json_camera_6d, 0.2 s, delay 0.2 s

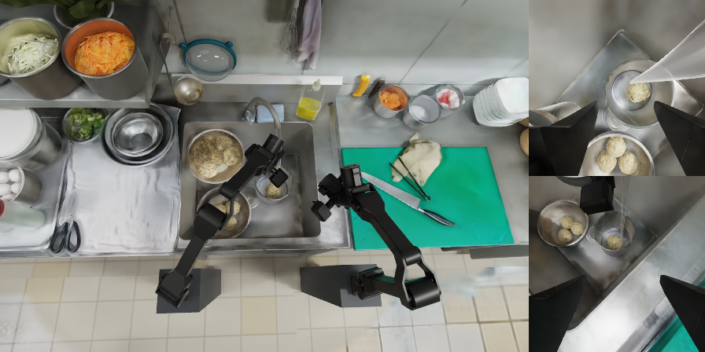R 207 64 1061, -39 -3 92, 68 -68 26, 86. L 17 -35 1215, 16 6 99, 69 70 -16, 65. Camera 1403, 5 -30 -95
{"right": {"position": [0.207, 0.064, 1.061], "rotation": [-0.618, -0.732, -0.286, 0.685, -0.680, 0.262], "gripper": 0.086}, "left": {"position": [0.017, -0.035, 1.215], "rotation": [0.703, -0.708, -0.067, 0.694, 0.703, -0.155], "gripper": 0.065}}

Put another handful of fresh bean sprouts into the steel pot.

{"right": {"position": [0.206, 0.064, 1.061], "rotation": [-0.619, -0.732, -0.285, 0.684, -0.680, 0.263], "gripper": 0.086}, "left": {"position": [-0.068, -0.070, 1.164], "rotation": [0.925, -0.346, -0.155, 0.327, 0.935, -0.140], "gripper": 0.065}}
